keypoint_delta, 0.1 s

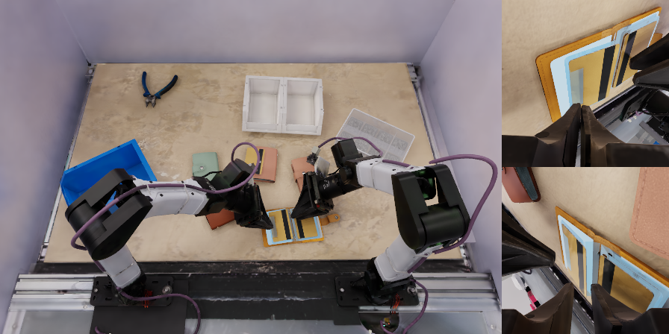R 127 918 358, -77 64 -7, 63 77 7, 16. L 46 923 331, 65 76 7, 75 -65 9, 0. Camera 959, 0 88 48, 100 0 0

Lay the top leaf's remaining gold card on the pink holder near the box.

R499503493502500495495494493
